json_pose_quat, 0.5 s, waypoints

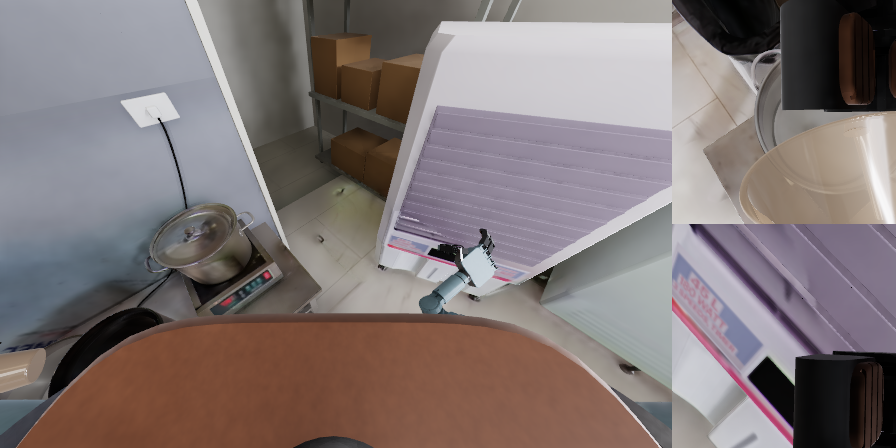R 461 -459 309, 68 20 -71, -22 97 7, 144, tips -79 -43 124, -125 -203 92, -101 -217 86, -14 -81 62, 5 -92 53. L 48 743 476, -51 13 -85, 73 58 -35, 82, tips -69 64 113, -94 165 114, -66 168 113, -12 82 60, 8 92 53. Base. Camera 63 -2 929, 64 1 -77, 0 -100 -1
{"right": {"position": [0.461, -0.459, 0.309], "rotation": [0.376, -0.090, 0.919, 0.073], "gripper": 0.144, "thumb": [-0.079, -0.043, 0.124], "index": [-0.125, -0.203, 0.092], "middle": [-0.101, -0.217, 0.086], "ring": [-0.014, -0.081, 0.062], "little": [0.005, -0.092, 0.053]}, "left": {"position": [0.048, 0.743, 0.476], "rotation": [0.267, -0.454, -0.848, 0.064], "gripper": 0.082, "thumb": [-0.069, 0.064, 0.113], "index": [-0.094, 0.165, 0.114], "middle": [-0.066, 0.168, 0.113], "ring": [-0.012, 0.082, 0.060], "little": [0.008, 0.092, 0.053]}, "base": [0.000, 0.000, 0.000]}

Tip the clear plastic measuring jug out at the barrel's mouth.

{"right": {"position": [0.461, -0.458, 0.309], "rotation": [0.377, -0.090, 0.919, 0.072], "gripper": 0.145, "index": [-0.125, -0.204, 0.091]}, "left": {"position": [0.108, 0.643, 0.448], "rotation": [0.057, -0.483, -0.843, 0.229], "gripper": 0.035, "ring": [-0.012, 0.082, 0.061]}, "base": [0.000, 0.000, -0.001]}
